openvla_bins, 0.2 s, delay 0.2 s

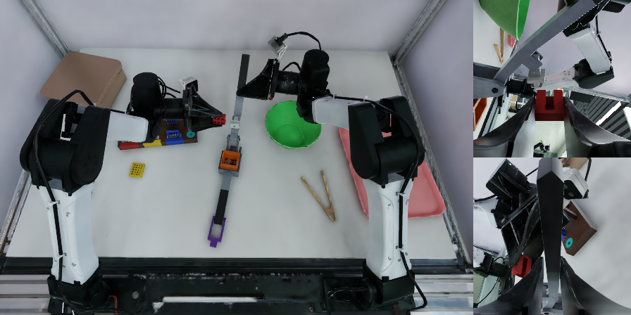R 14 -180 733, -98 -16 7, 10 -18 98, 12. L -49 -104 709, 99 -3 10, 6 -67 -74, 27. Camera 715, 2 -44 -90

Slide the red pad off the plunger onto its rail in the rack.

128 128 128 128 128 128 0 127 123 122 129 124 128 46
